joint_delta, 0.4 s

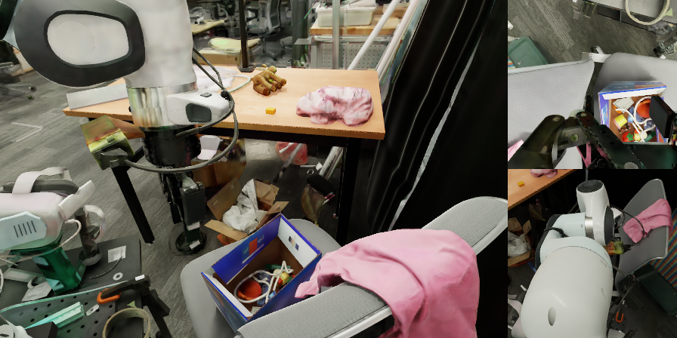R joints 4 -26 10 -156 -6 124 -1, 337 47 97, -7 -19 -98, -29 94 -16, 57. Camera 370 -303 424, 19 80 -57, 96 -28 -7

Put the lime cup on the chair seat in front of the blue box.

R512619509529450601421501
